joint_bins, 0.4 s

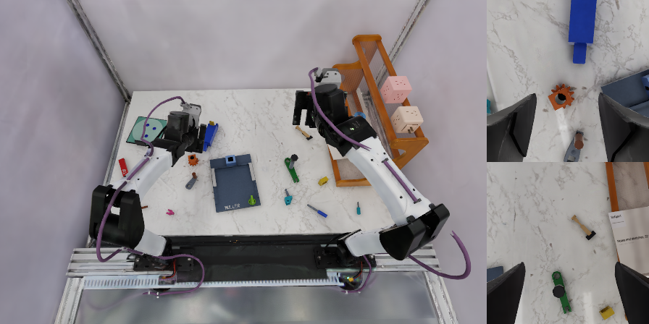R joints 26 80 86 -38 26 15, 376 -185 314, 88 -3 -47, -3 -100 0, 86. L joints -14 85 60 -16 -4 2, 394 218 137, 73 -11 -67, -21 -97 -7, 60. Camera -167 28 953, 50 0 -87, -1 -100 -1

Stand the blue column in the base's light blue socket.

128 128 128 128 128 128 255 130 158 129 156 138 130 179
